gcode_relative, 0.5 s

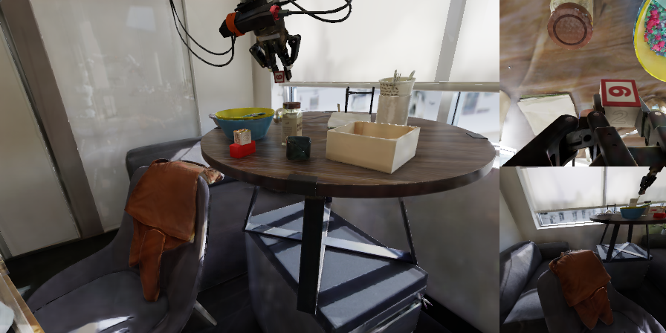R 679 -282 171, 45 -6 -89, 1 100 -6, 30. Camera 73 -610 186, 75 56 -36, 58 -81 -5

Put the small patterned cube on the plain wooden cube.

G91 G1 X-52.5 Y-0.9 Z10.9 A0.9 B-0.2 C-2.9 S0.0
